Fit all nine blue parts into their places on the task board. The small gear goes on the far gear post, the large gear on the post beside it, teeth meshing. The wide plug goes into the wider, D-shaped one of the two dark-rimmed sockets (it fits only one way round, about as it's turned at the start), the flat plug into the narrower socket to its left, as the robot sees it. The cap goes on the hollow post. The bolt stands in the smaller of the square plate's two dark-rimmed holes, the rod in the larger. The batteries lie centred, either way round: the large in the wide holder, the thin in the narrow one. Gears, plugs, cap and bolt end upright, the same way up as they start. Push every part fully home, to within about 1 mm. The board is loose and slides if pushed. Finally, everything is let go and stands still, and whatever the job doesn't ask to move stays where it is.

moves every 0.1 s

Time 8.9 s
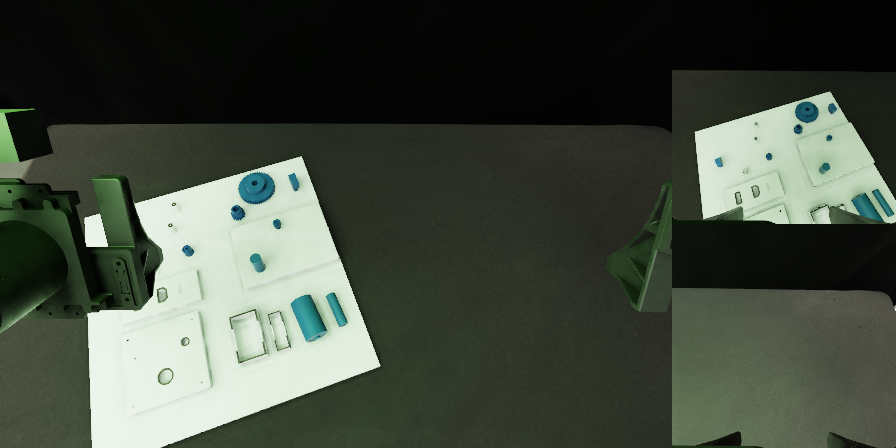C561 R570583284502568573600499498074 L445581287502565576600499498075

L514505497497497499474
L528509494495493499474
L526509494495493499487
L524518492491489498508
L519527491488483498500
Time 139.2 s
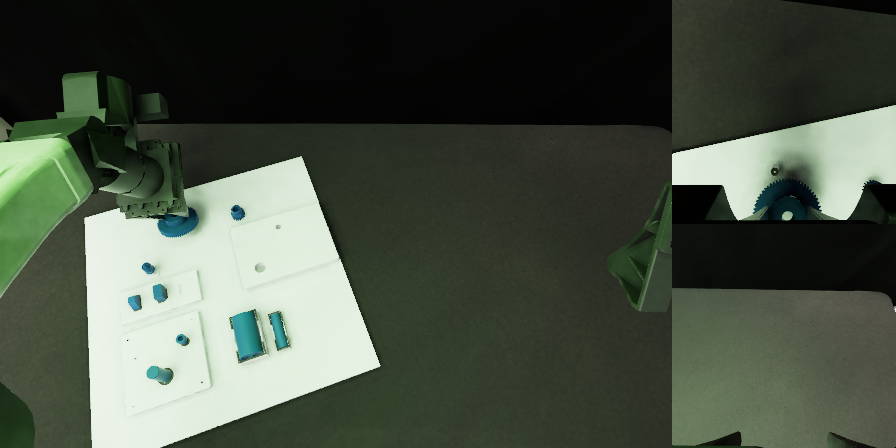C561 R570583284502568573600499498074 L432630326496590544599499511030

L490494499503500501490
L491494498
L492494498
L492494498
L492494498
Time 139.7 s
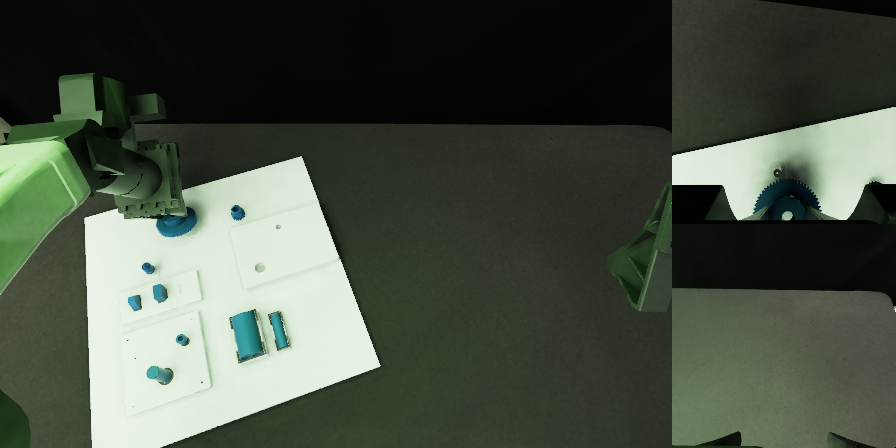C561 R570583284502568573600499498074 L431630326496589545599499511030

L493494498
L495494498
L497494499
L500495500
L501495501
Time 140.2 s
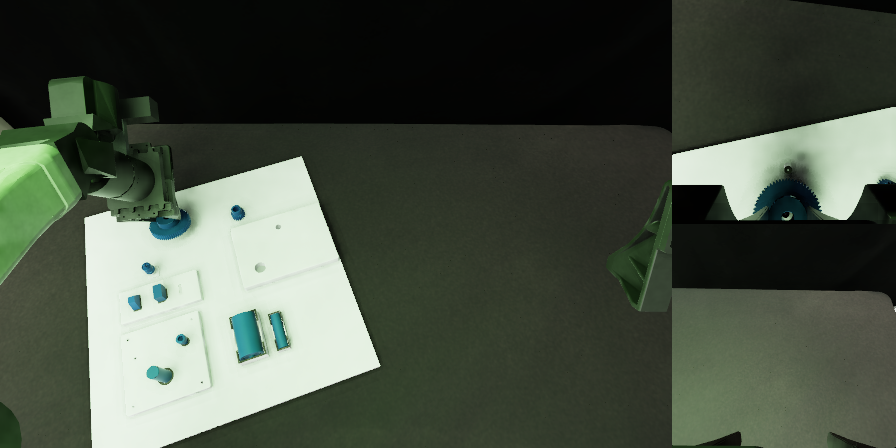C561 R570583284502568573600499498074 L429630325495589545599500511030

L502494502
L503494502
L503494502
L502495503
L501497503
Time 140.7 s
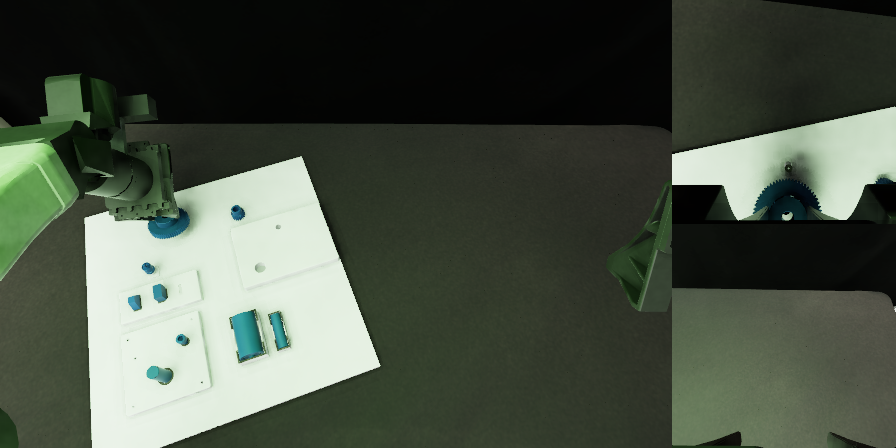C561 R570583284502568573600499498074 L429629325495589546599500512030

L501498502
L501499502
L500499502
L500499502
L500499502
L500499502
L500499502
L500499502
L500499502
L500499502
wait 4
L499503501
L498505501
L498506501
L499507501
L500508501
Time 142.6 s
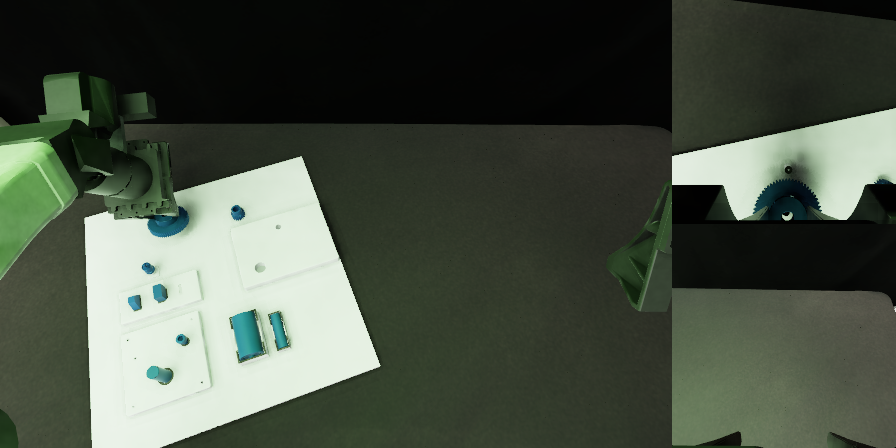C561 R570583284502568573600499498074 L429628325495589546599500512030

L500508500
L501509498
L501510495
L501511495
L501510495
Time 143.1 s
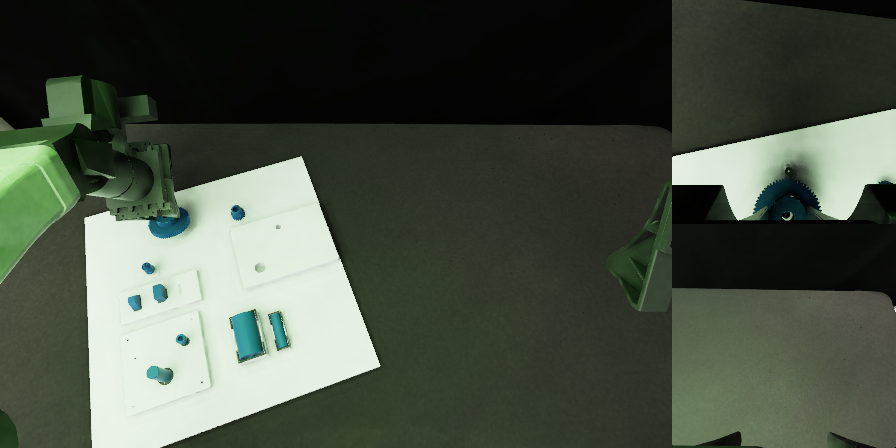C561 R570583284502568573600499498074 L429630325495588546599500512030

L501507497
L501506497
L500506497
L500506496
L500507496
L501505497
L501502498
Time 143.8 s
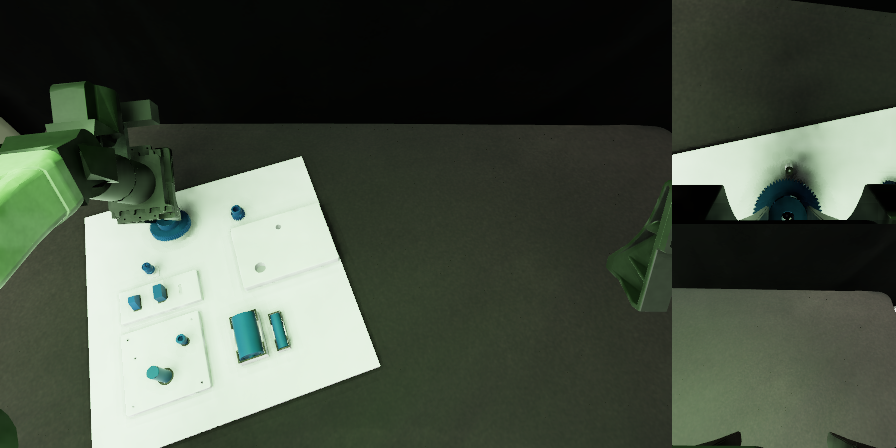C561 R570583284502568573600499498074 L428631325494588546599500512030

hold
hold
hold
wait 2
L500500499505500501490
L500501499510500501490
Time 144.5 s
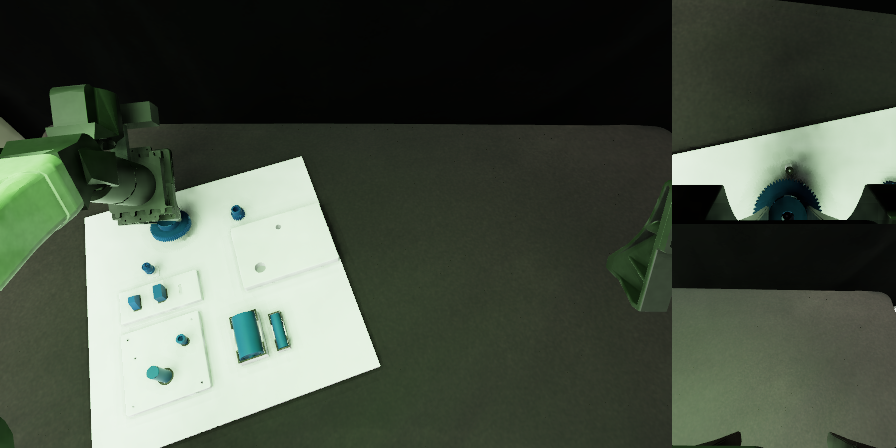C561 R570583284502568573600499498074 L428631324494587549599500512030

L500502499514500502490
L500504499515500502490
L501506500514500502490
L501508500512500501490
L500510501508500501490
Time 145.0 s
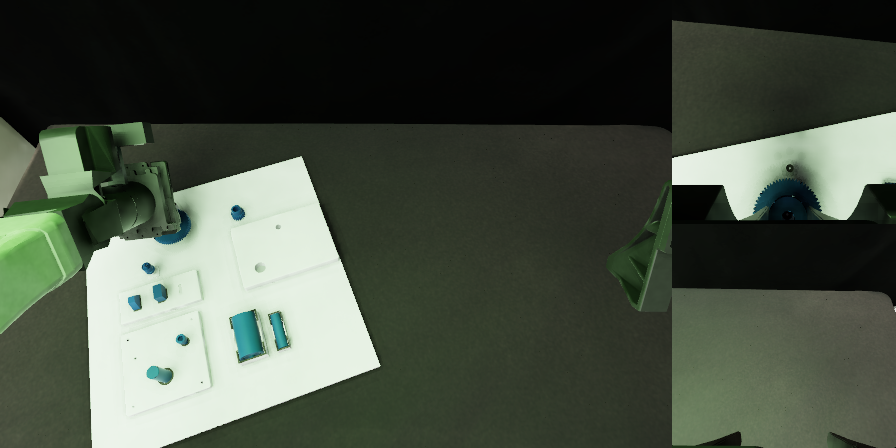C561 R570583284502568573600499498074 L428632324492575565599500512030

L500511501505500500490
L500509501
L501506501
L501504501
L501504501
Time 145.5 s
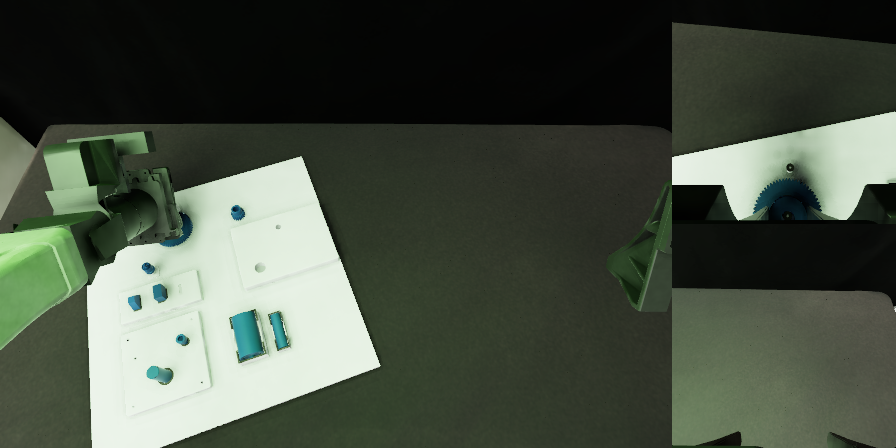C561 R570583284502568573600499498074 L428633324492573568599500512030

L501504501
L501504501
L501504501
L501504501
L501503501
L500503501
L500503501
L500503501
L500503501
L500503501
L500503500
L500503500
L500503500
L500503500
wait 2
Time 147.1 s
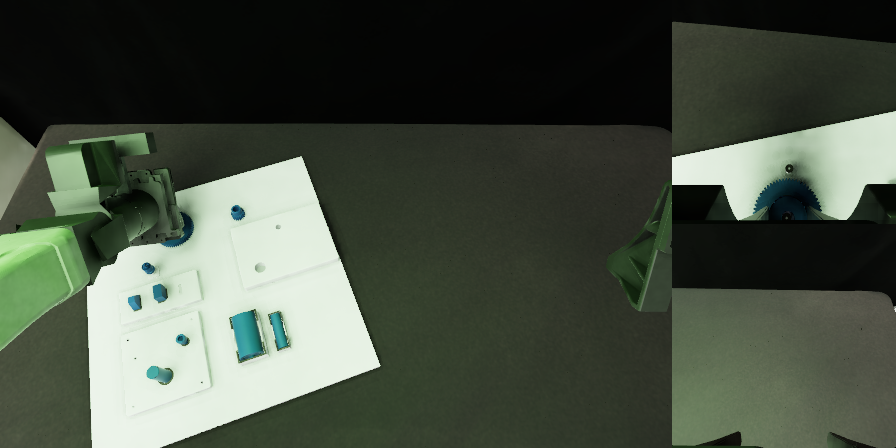C561 R570583284502568573600499498074 L429634324492573568599500512030

hold
L500499500499500500516
L500499500499500500516
L500490500499500500515
L499479500
L512472501502504501500
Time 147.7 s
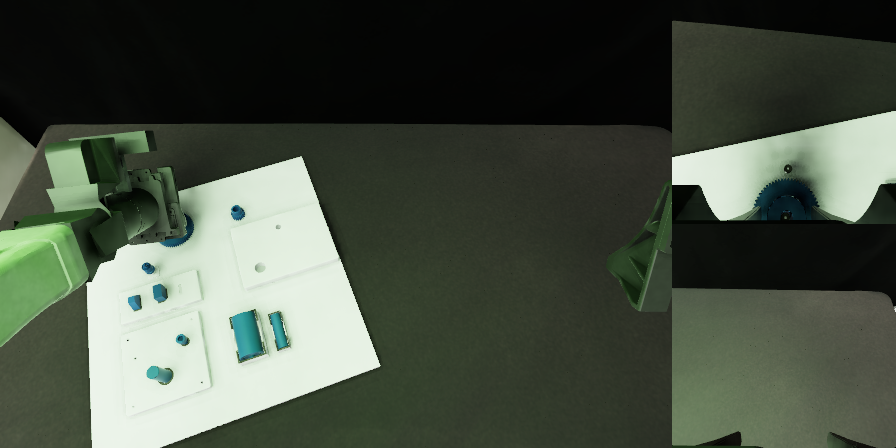C561 R570583284502568573600499498074 L429633324493574567599499511043

L525468502505508501500
L538471501507511501500
L546473502508512501500
L544478501508512501500
L527483501507508502500
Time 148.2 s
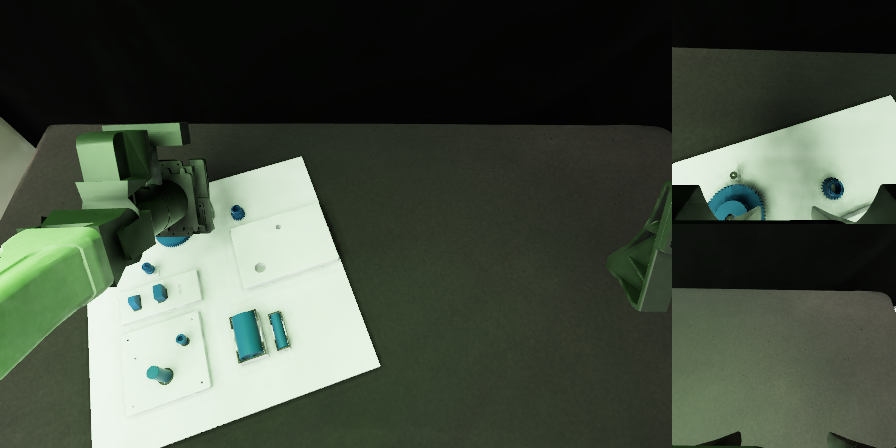C561 R570583284502568573600499498074 L443629325502571571600498499044

L518486501506505502500
L515486502506504502500
L515486503507503502500
L516487503506503502500
L514488502506503502500
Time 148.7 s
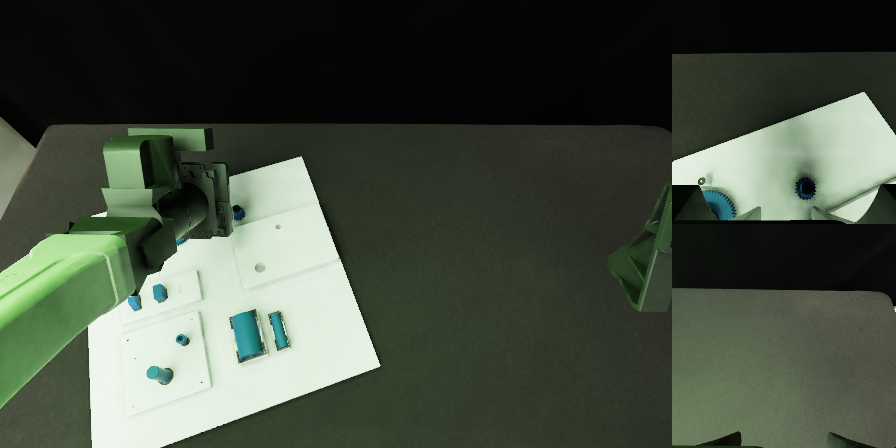C561 R570583284502568573600499498074 L450630325506569572600498494044

L510488502505502502500
L507489501505501502500
L508490501504501502500
L509491500504501502500
L507491500504501502500
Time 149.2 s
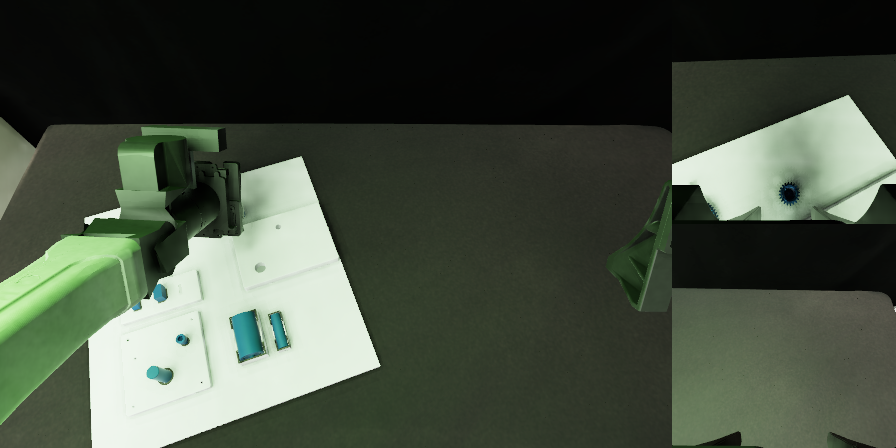C561 R570583284502568573600499498074 L454629326509567574600498490044

L503492500503500502500
L500492499503499502500
L499491499503499502500
L499492499503499502500
L499492499502499502500
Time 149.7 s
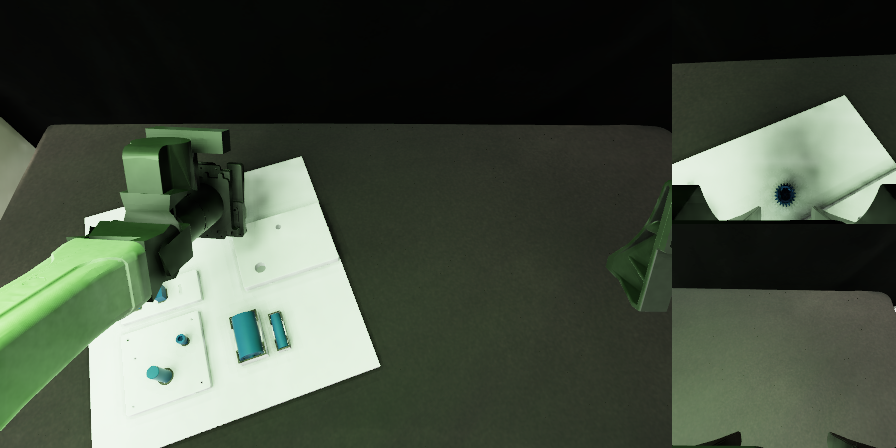C561 R570583284502568573600499498074 L454630326509566574599498490044

L499491499
L499490500
L499491500
L499495500
hold
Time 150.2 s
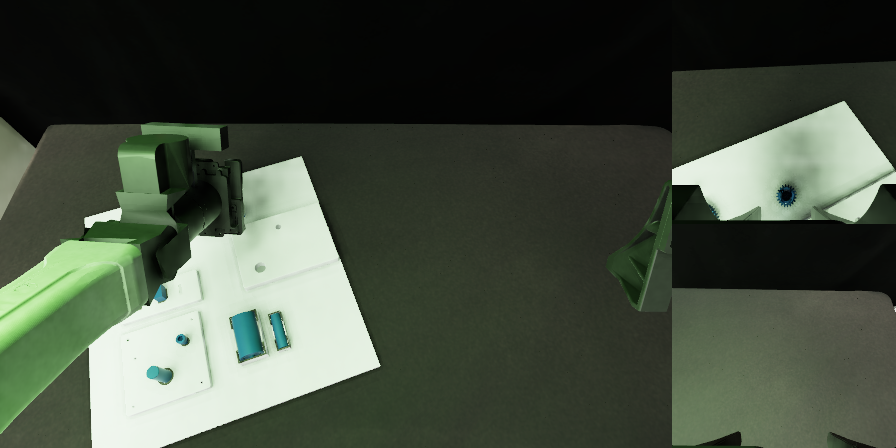C561 R570583284502568573600499498074 L454627326507565576600499491044

L500502499
L500502499
L500502499
L500502499
L500502499
L500502499
L500502499
L500502499
L500502499
L500502499
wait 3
L501506505500500500486
L501510510500500500486
L501512513
L501513516500500500506
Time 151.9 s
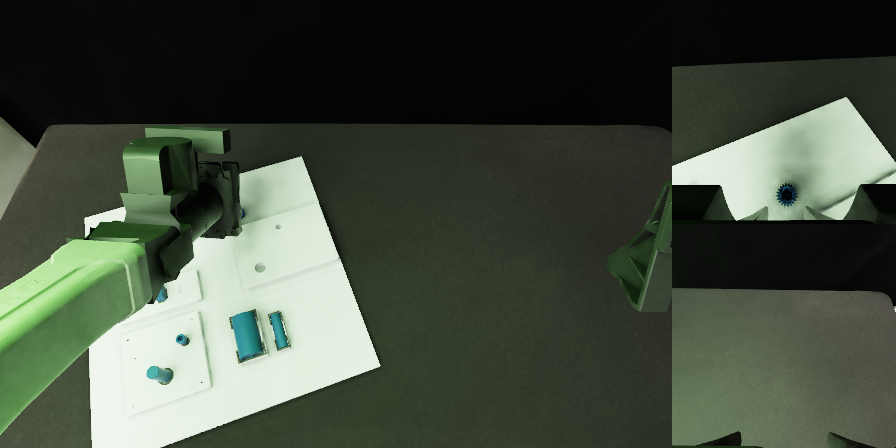C561 R570583284502568573600499498074 L454630326507566575600500491030

L501510515
L501505515
L501502514504500500500
L501503514504500500500
L501505512503500500500
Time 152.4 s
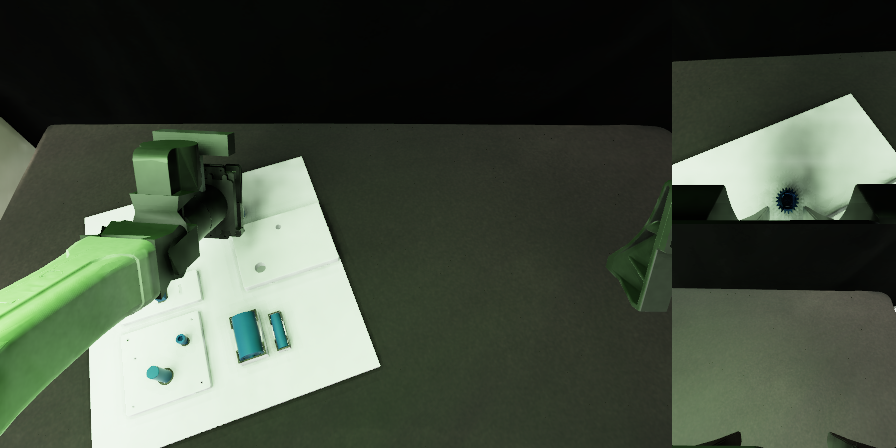C561 R570583284502568573600499498074 L454632328507566575600500491029

L501506511
L501506509
L501504509
L501504508
L501504508
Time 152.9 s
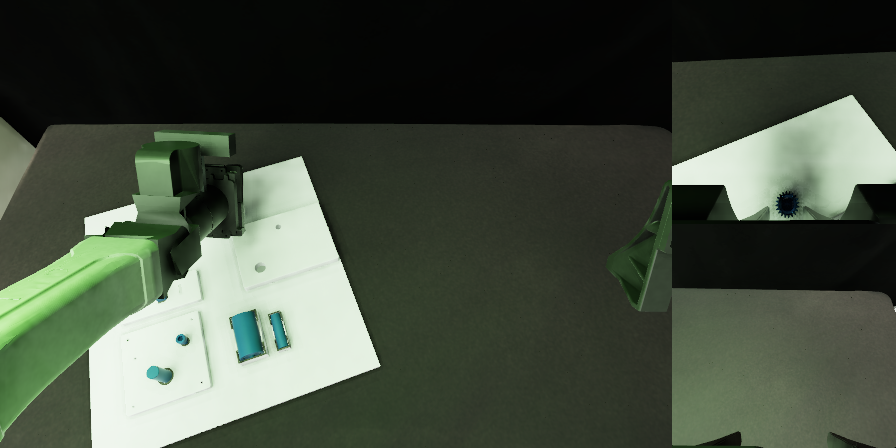C561 R570583284502568573600499498074 L454633328507566575600500491029

L501504508
L501504507
L500504507
L501502506
L500498506
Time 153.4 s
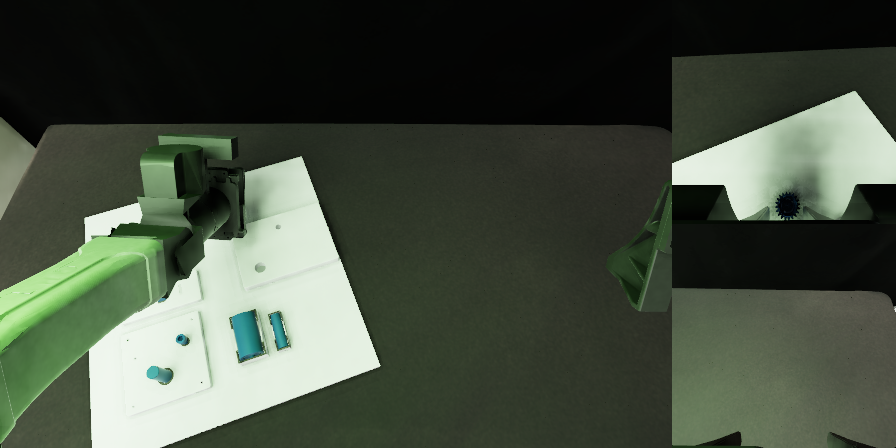C561 R570583284502568573600499498074 L454636329507566574600500491029

L500495506
L500494505
L500497503
hold
L500501499
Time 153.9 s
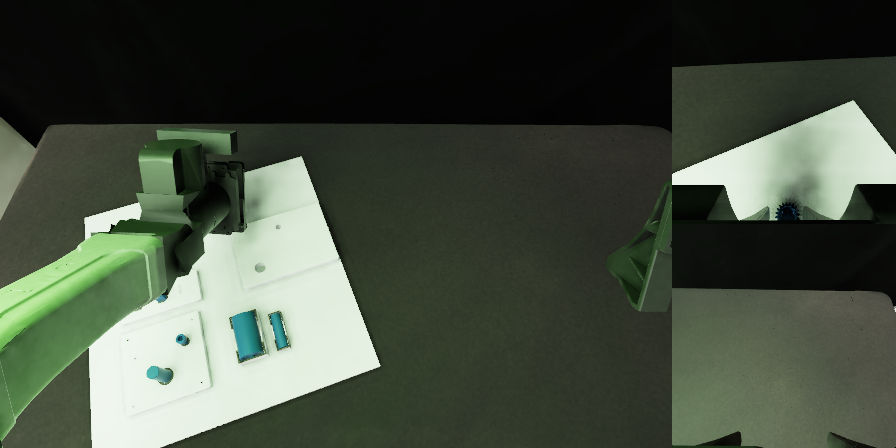C561 R570583284502568573600499498074 L454634330507564576600500491029

L500502498
L500502499
L500501498
L500502498
L500502499
L500501499
L500501499
L499501499
L499501499
L499501499
L500501499
L500501499
L500501499499500500472
L500501499499500500472
L500501499500500500485
L500501499500500500489
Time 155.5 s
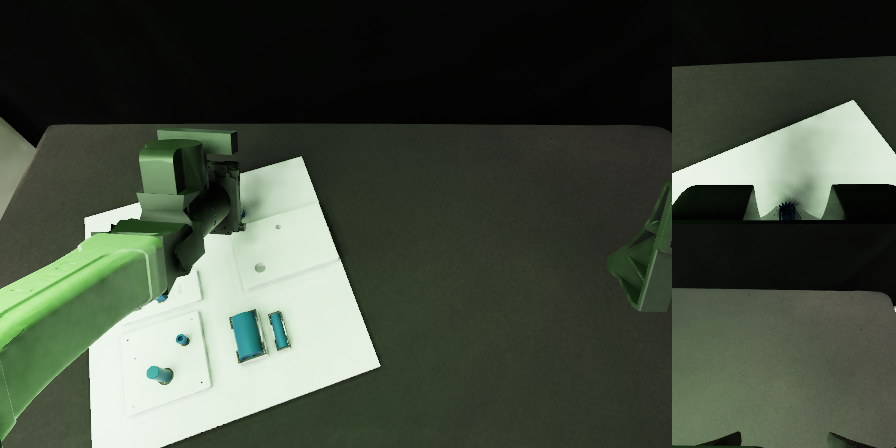C561 R570583284502568573600499498074 L454634330507565576600500491012

L500501499500500500489
L500501499500500500489
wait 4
L496490499498499500490
L493480499497498500490
L480473499492494500490
L468467501489491499490
L470471501491491499490
L463483497489489499490
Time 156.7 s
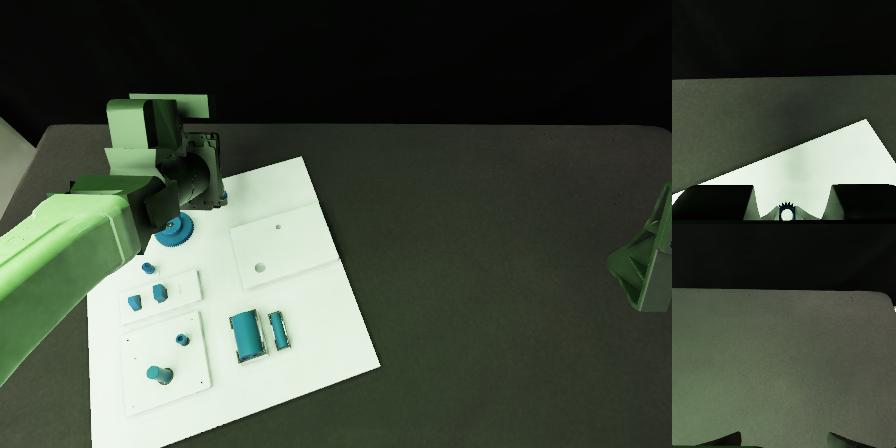C561 R570583284502568573600499498074 L448624334503569572600500496012

L464501489486490499490
L466507487484491498490
L474507489487492498490
L477506491490494498490
L482505493493495498490
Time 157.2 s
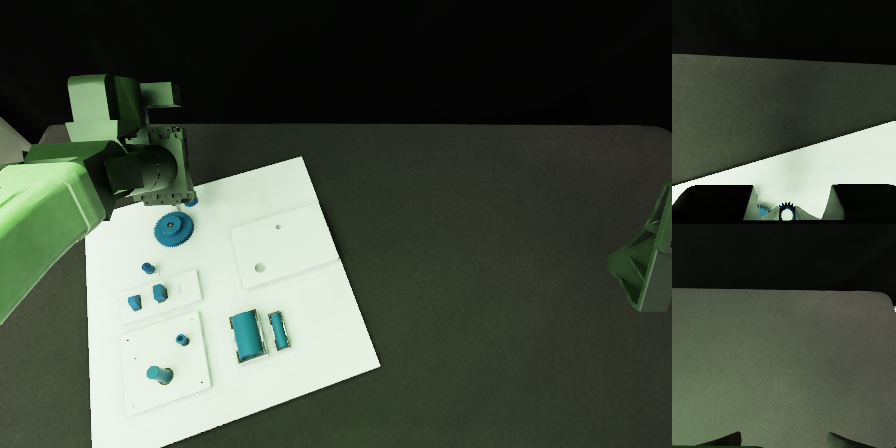C561 R570583284502568573600499498074 L437625332497578562600501505012

L483504496495496499490
L484503498496496499490
L485501499497496499490
L486500501498497499490
L486499501498497499490
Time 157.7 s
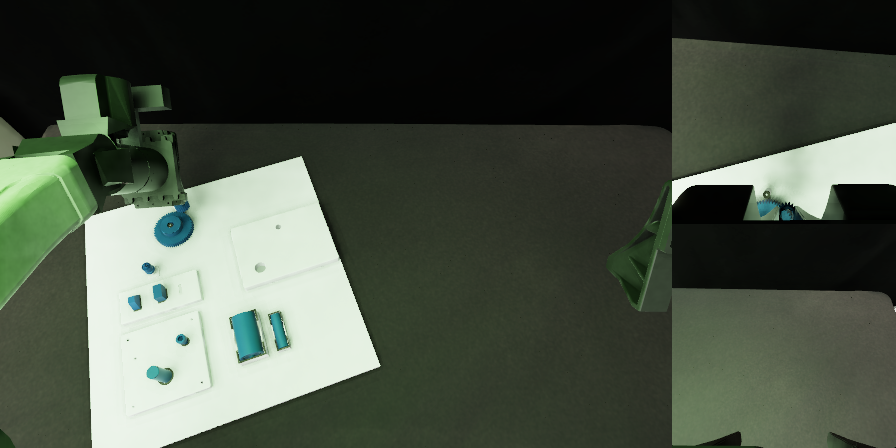C561 R570583284502568573600499498074 L433627331495581558600501508012

L486499501498497499490
L487500501498497499490
L490499500
L493498500
L495497500
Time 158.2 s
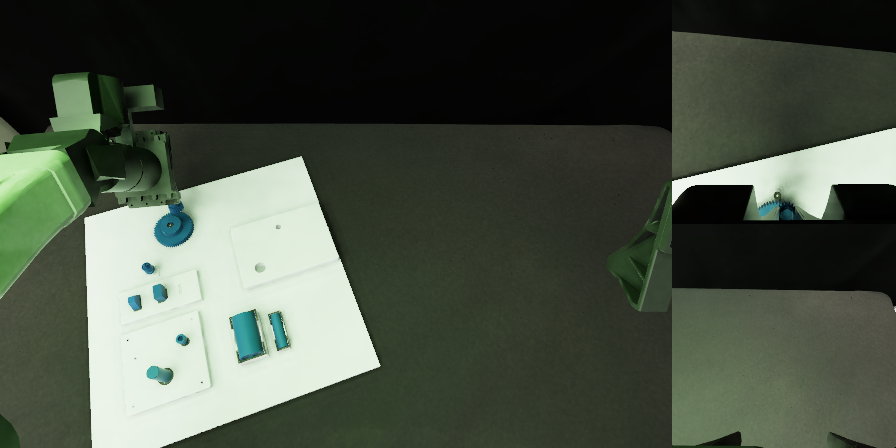C561 R570583284502568573600499498074 L431628331494582556600501510012

L495497501
L495496502
L496497502
L497498501
hold
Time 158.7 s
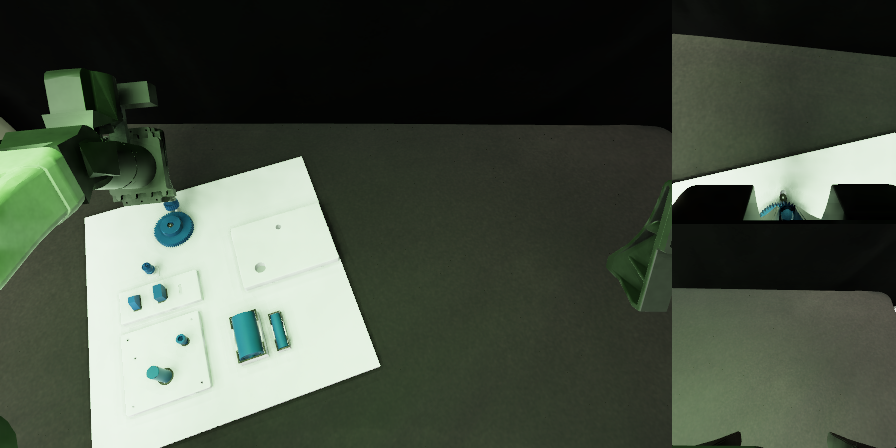C561 R570583284502568573600499498074 L429626331493582557599501511012

hold
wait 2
L499503505
L498505509
L497506512
L497505509
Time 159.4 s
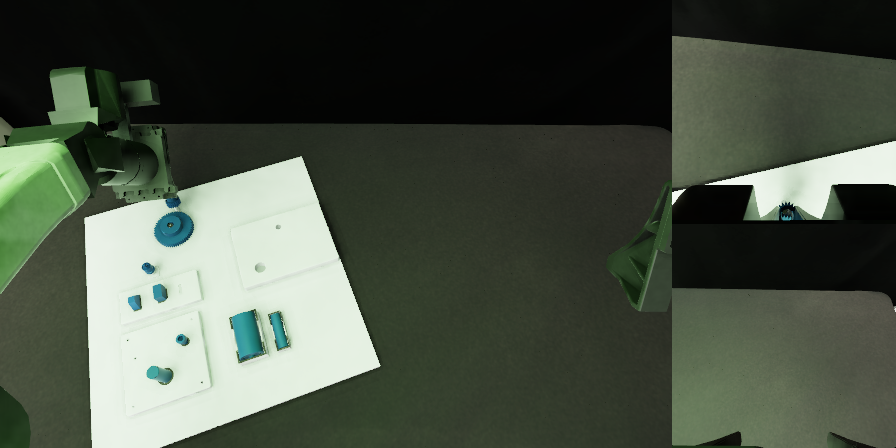C561 R570583284502568573600499498074 L429628334493582556599501511012

L497504504
L498503501
L499503500
L499504500
L500505500
L500505499
L500505498
L500506496
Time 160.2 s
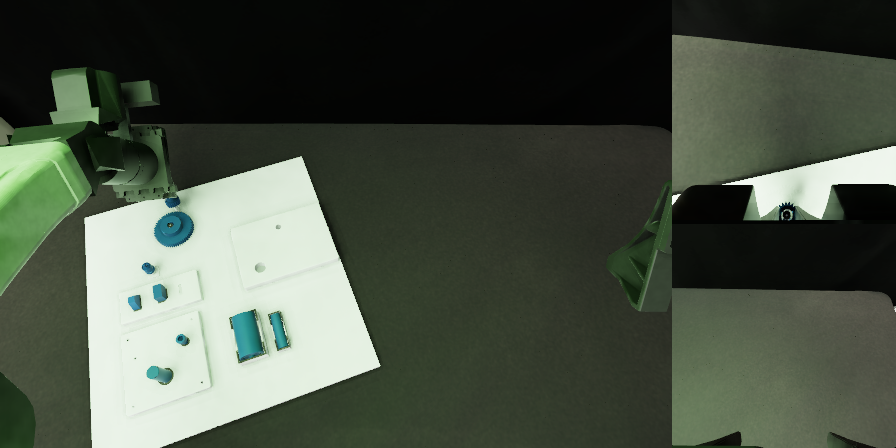C561 R570583284502568573600499498074 L428629335493583556599501511012

L500506496
L500505498
L500503498
L500502498
L500502498
L500502498
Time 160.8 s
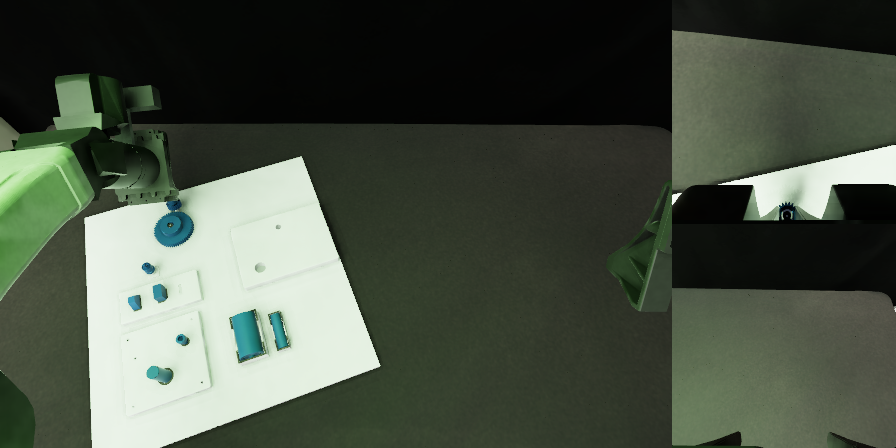C561 R570583284502568573600499498074 L428631334493583556599500511012

L500501498
L500499498
L500497498
L500496498
L500496498
L500496498
L501497498
L500497498
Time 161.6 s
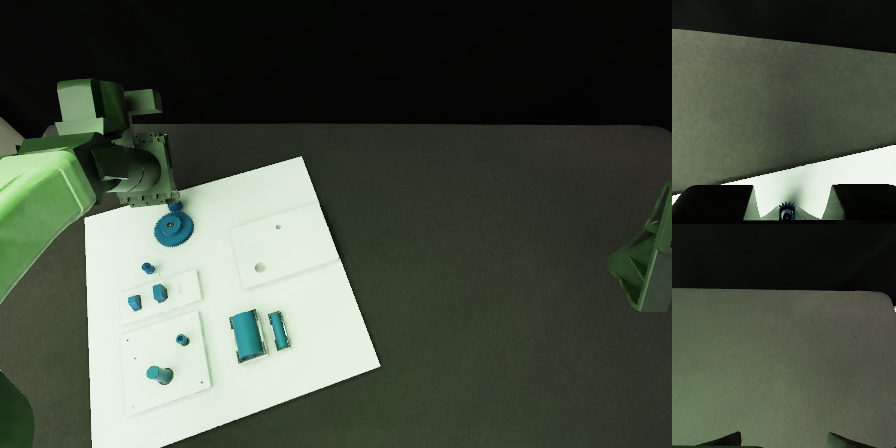C561 R570583284502568573600499498074 L428632334494582557599500511012

L500497498
L500497499
L500497499
L500497499
L500497499
L500498499
L500498499
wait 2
L500500499505500501490
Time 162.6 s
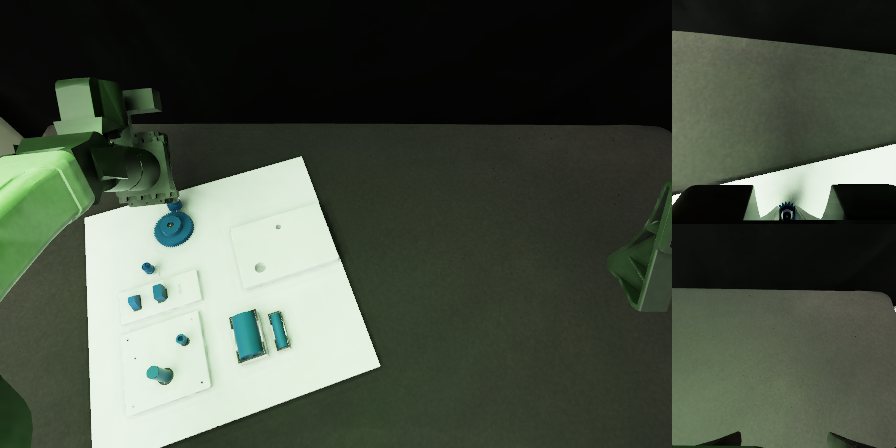C561 R570583284502568573600499498074 L428631334494582557599500511012

L500501499510500501490
L500503499515500502490
L500505500516500502490
L500507501515500502490
L500509501513500502490
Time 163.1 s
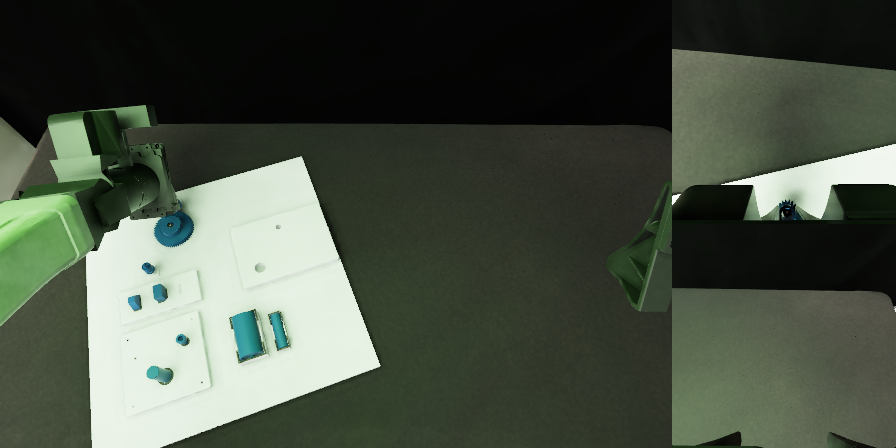C561 R570583284502568573600499498074 L428631333492570571599500511012

L500511502510500501490
L500513502507500501490
L500513502504500500490
L500511502
L500509502
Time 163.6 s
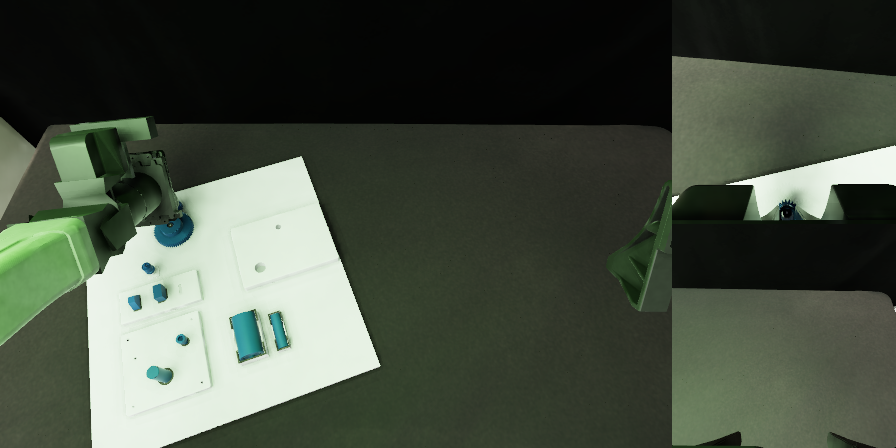C561 R570583284502568573600499498074 L428632333492565575599500511012

L500509502
L500509502
L500508502
L500507502
L500507502
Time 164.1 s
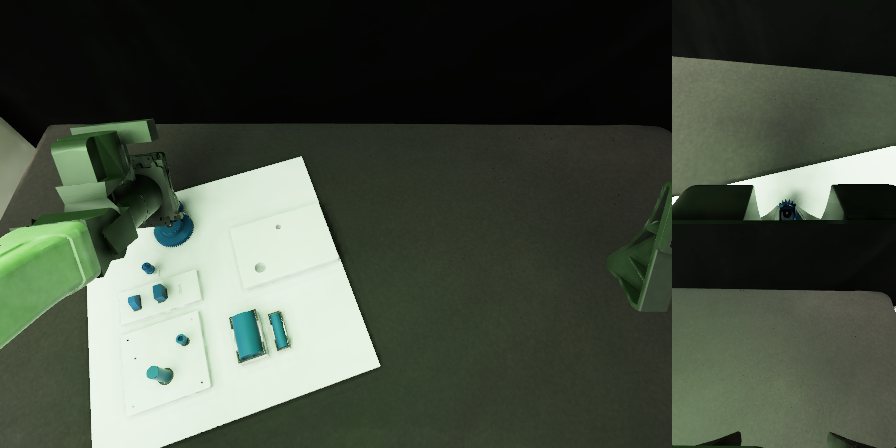C561 R570583284502568573600499498074 L428633333492564576599500511012

L500506502
L500506502
L500505501
L500502501
hold
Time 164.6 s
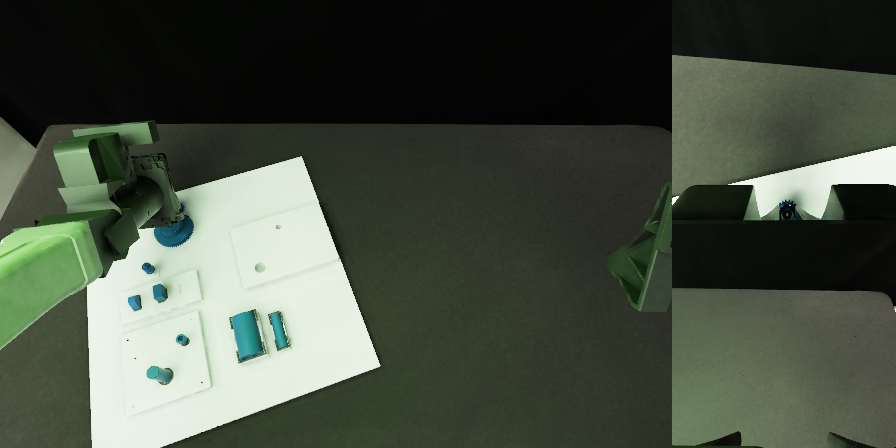C561 R570583284502568573600499498074 L428634333492565576599500511012

hold
L500501501500500500518
L500501501500500500518
L501486499500500500517
L501469497
L507449485497502500500
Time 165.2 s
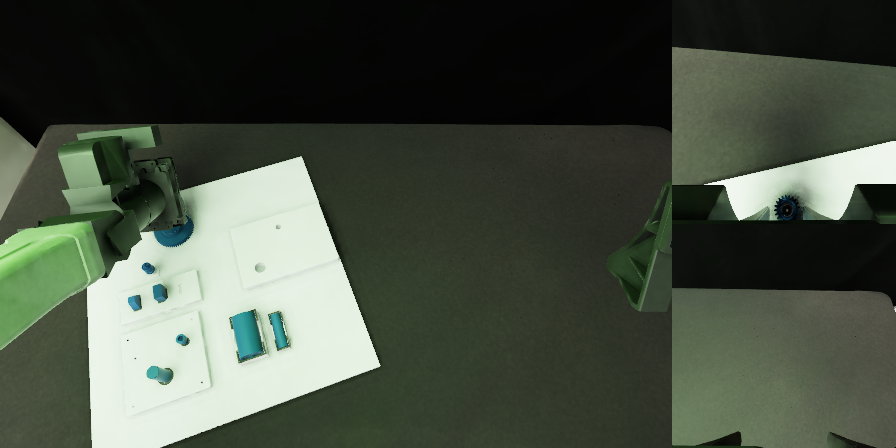C561 R570583284502568573600499498074 L428636332492567574599500511029

L512430475494505500500
L511431481497504501500
L513438477497505501500
L516455469494506501500
L521467457490507500500
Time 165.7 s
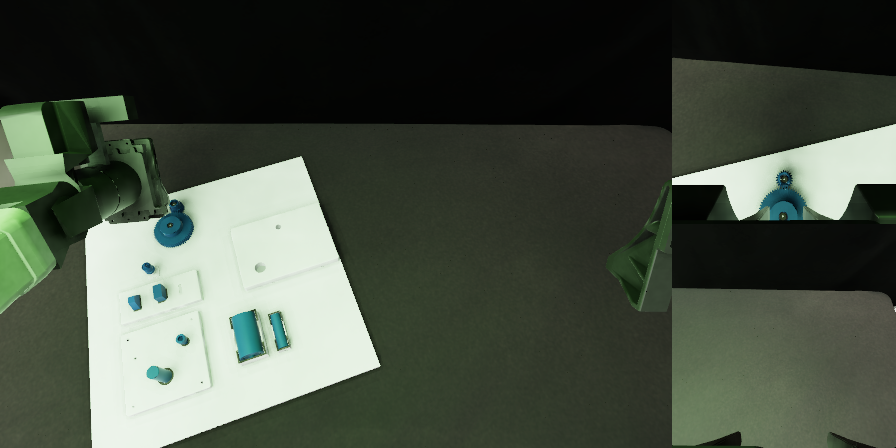C561 R570583284502568573600499498074 L430619324494571570600500508029

L520472464492507500500
L520471462493507501500
L521473458493507501500
L523475451491507501500
L519478459493506501500
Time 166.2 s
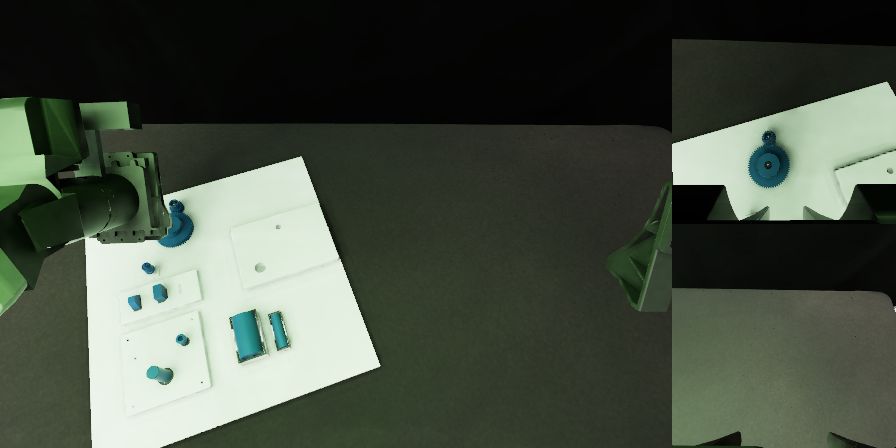C561 R570583284502568573600499498074 L436612311498578563600500502029

L519480459493506501500
L519483456493506500500
L521484449491507500500
L518483458494506500500
L518484458494506501500
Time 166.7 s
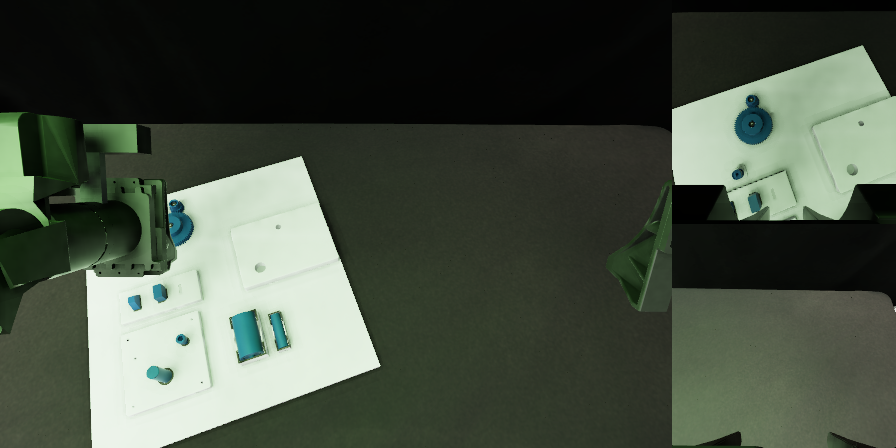C561 R570583284502568573600499498074 L442609298502583556600500497029

L519486456493507501500
L520489450492507501500
L516489457493506501500
L513491462495504501500
L511493467497503501500
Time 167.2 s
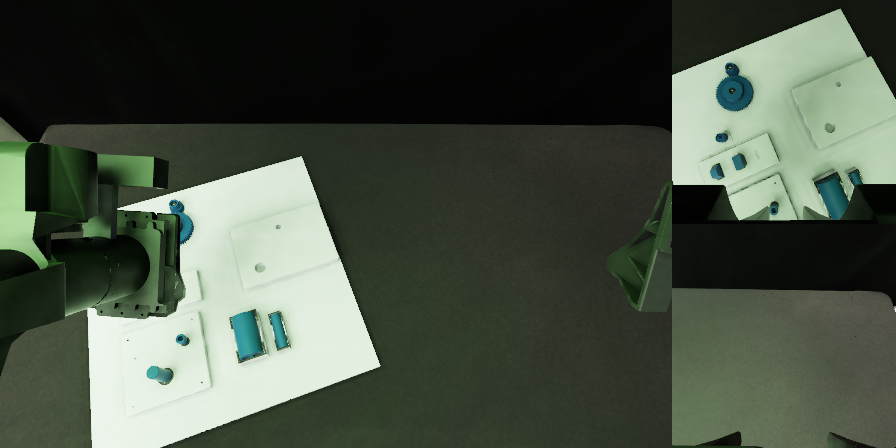C561 R570583284502568573600499498074 L447608285505587549600499491029

L511494469498503501500
L510493472
L508491478
L506491481
L505491483
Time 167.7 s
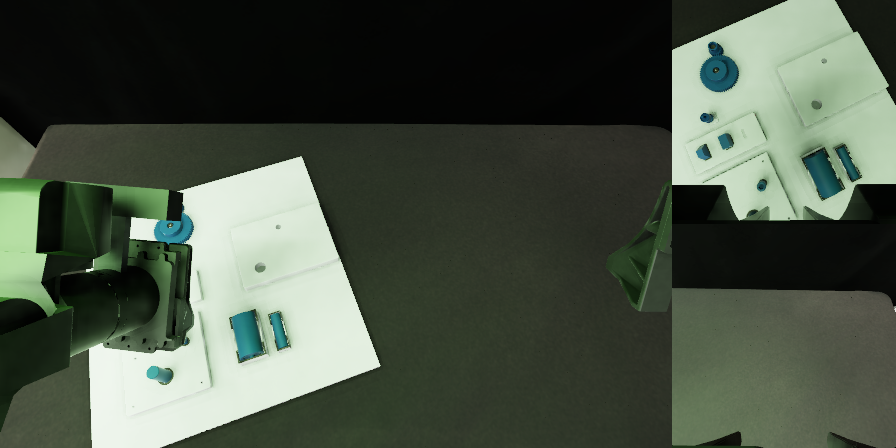C561 R570583284502568573600499498074 L450609278507588546599499488029

L504492484501499501500
L504492485
L504492485500500501500
L503491487
L501491489
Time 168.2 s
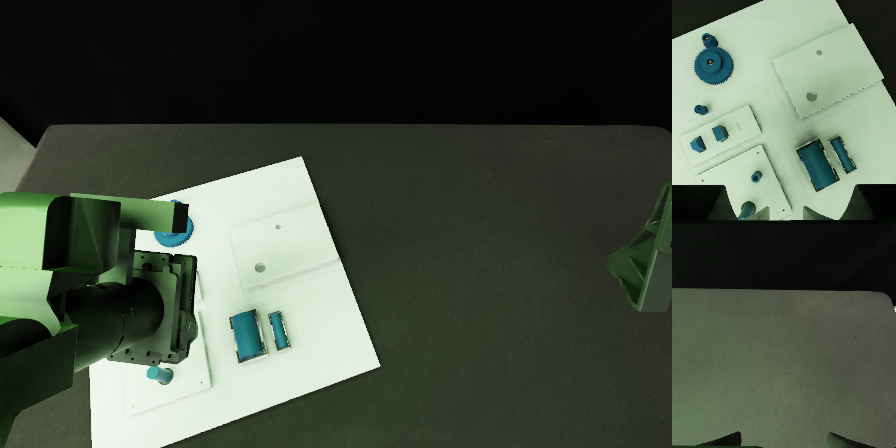C561 R570583284502568573600499498074 L452609275507589545599499487029

L500491490
L500491491
L500491492
L500490492
L500492493
